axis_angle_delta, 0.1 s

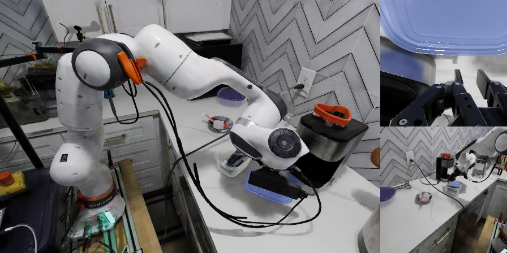R 608 -244 38, 48 35 -80, -60 80 -1, 27. Camera 116 -560 583, 36 74 -58, 89 -45 -2

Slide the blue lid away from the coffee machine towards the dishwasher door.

position: 0.1 0.3 -1.4; rotation: -0.02 0.78 -0.63 0.6; gripper: 2.6
